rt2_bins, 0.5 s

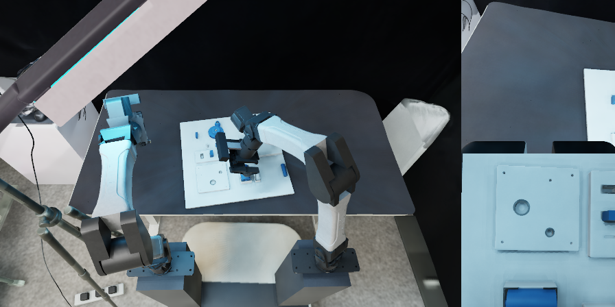R 311 -21 69, -1 36 -93, 99 15 5, 73. L 329 317 197, 70 15 -70, 21 -98 0, 0. Camera -194 41 917, 55 -1 -84, -2 -100 0

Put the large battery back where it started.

0 127 131 121 127 128 128 0 128 128 128 128 128 128 255
